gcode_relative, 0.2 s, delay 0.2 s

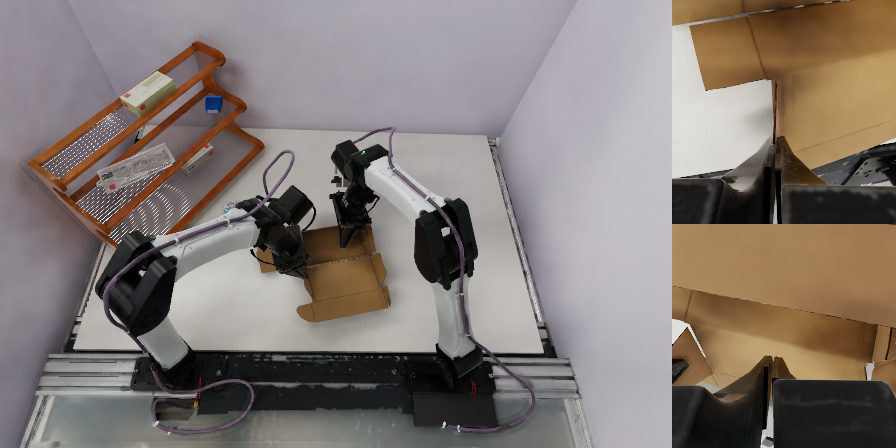R 302 -57 90, -13 27 -95, 21 -93 -29, 4. L 217 37 85, 11 -31 -94, 24 -91 33, 2. Camera -184 1 969, 52 -4 -85, 0 -100 5

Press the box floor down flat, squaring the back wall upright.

T1 G91 G1 X-0.6 Y0.0 Z0.4 A0.0 B0.0 C0.0 S3.9
T2 G91 G1 X0.4 Y-0.4 Z0.4 A0.0 B0.0 C0.0 S0.0
